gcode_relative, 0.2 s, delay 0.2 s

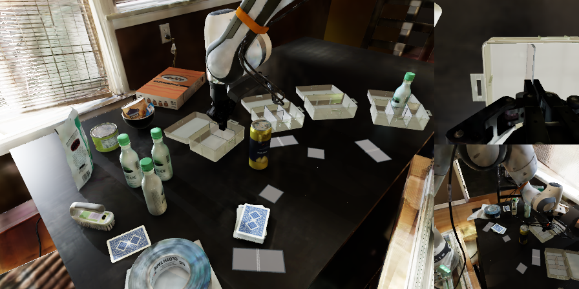R 635 -102 63, 3 -2 -100, 4 100 -2, 5. Camera 195 495 546, 49 -63 -60, -80 -60 -3

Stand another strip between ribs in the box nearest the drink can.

G91 G1 X-0.7 Y-0.3 Z0.1 A0.0 B0.0 C0.0 S0.0
